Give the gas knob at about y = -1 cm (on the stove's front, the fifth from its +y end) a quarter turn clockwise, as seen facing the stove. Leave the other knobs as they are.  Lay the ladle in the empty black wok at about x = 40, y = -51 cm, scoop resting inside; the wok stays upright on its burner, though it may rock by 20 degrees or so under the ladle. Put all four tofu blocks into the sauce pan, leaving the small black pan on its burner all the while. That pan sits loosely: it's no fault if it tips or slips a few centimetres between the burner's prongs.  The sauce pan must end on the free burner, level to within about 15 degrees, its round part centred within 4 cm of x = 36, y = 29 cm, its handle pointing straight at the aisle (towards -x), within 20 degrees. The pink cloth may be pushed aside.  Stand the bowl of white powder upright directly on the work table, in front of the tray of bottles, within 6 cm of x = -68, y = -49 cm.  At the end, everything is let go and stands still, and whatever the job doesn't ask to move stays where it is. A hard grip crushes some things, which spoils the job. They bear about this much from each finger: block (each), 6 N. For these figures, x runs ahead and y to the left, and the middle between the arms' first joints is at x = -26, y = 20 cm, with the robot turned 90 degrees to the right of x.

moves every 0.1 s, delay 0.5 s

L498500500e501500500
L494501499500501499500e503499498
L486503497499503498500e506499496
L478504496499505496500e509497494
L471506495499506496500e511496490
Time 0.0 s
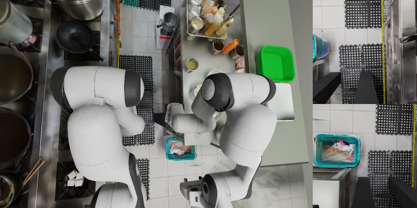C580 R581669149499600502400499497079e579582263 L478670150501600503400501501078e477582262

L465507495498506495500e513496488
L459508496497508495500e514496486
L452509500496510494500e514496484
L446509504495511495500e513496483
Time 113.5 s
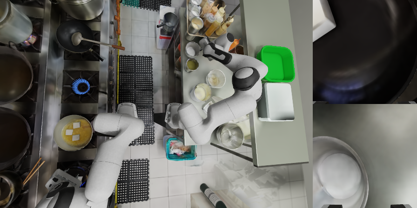C580 R645733387486598517563522425040e637624278 L379752132503597526421486560059e454622160

L498502484501494498500e491509500
L498503478501494498500
L499502487501496499500
L500502491501497499500
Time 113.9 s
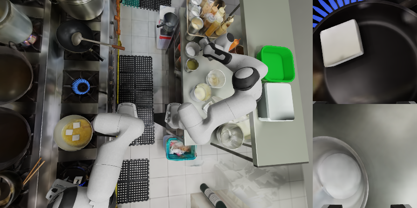C580 R645733387486598517563522425040e637624278 L379754119501595530413486546059e454630157

L500501492501497499500
L500501490501497499500
L499502491501497499500
L499501493
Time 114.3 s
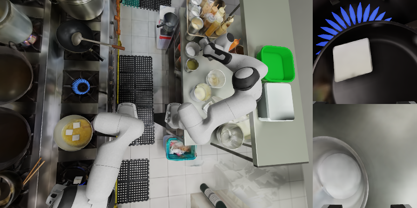C580 R645733387486598517563522425040e637624278 L379755112500595532409487539059e452634156

L499500494500498499500
L499501493500497499500
L500501495
L499501498
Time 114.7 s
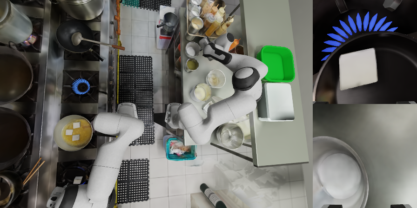C580 R645733387486598517563522425040e637624278 L379756108499594534407486535059e452637156

hold
hold
hold
hold
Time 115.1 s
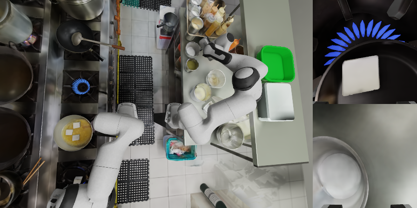C580 R645733387486598517563522425040e637624278 L379756106498594534406487531059e451639155

hold
hold
hold
hold
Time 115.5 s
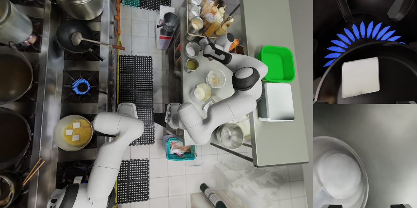C580 R645733387486598517563522425040e637624278 L379757105498594534406487531059e451639155

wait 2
L500510501500499499500
L501521502500498499500
L499526504
L498523505
L499510503
L499507502
